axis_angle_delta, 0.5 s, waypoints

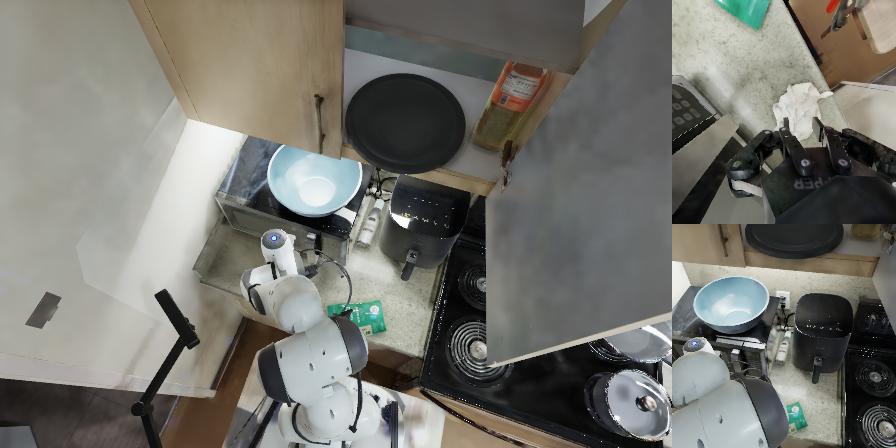R 383 273 102, -2 1 -100, -80 60 2, 40. Camera 17 -13 1474, 41 11 -91, 27 -96 0

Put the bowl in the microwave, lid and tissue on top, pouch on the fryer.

position: 0.8 2.6 -2.7; rotation: 0.10 -0.18 0.98 6.2; gripper: 4.0
